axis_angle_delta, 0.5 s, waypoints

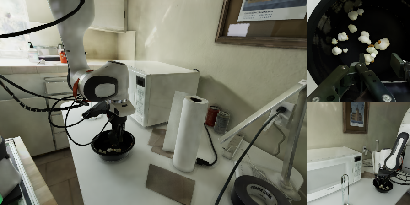R 383 -57 37, 1 0 -100, 83 56 1, 46. Camera 55 -513 453, 72 60 -36, 66 -75 8

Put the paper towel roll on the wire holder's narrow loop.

position: -0.3 0.1 5.7; rotation: 0.31 0.92 0.25 0.5
